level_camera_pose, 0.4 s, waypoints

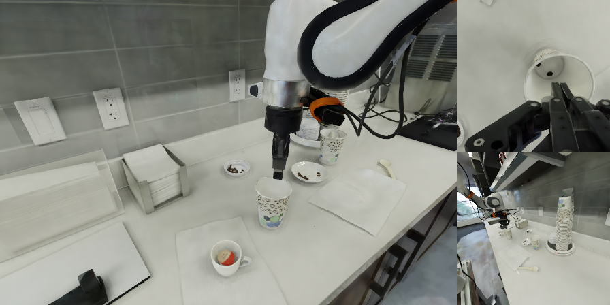R 106 297 430, 0 100 -1, -24 -1 -97, 5. Camera 447, -2 48 88, 100 3 0
R526574358500600499476499403005

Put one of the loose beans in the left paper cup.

R524584357500600500476499403000
